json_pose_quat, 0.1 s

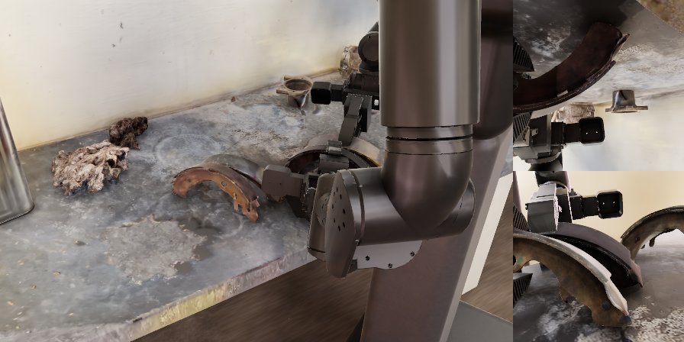R 214 -157 60, -22 95 -23, 3 -23 -97, 35. L 223 -115 59, 44 -88 -20, 2 -22 98, 34. Camera -166 719 635, 47 -68 -56, -82 -57 0
{"right": {"position": [0.214, -0.157, 0.060], "rotation": [0.614, -0.781, -0.082, 0.078], "gripper": 0.035}, "left": {"position": [0.223, -0.115, 0.059], "rotation": [0.608, 0.762, 0.149, 0.169], "gripper": 0.034}}

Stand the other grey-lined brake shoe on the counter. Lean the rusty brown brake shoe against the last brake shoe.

{"right": {"position": [0.213, -0.156, 0.055], "rotation": [0.608, -0.786, -0.084, 0.078], "gripper": 0.000}, "left": {"position": [0.222, -0.115, 0.055], "rotation": [0.601, 0.767, 0.149, 0.166], "gripper": 0.000}}
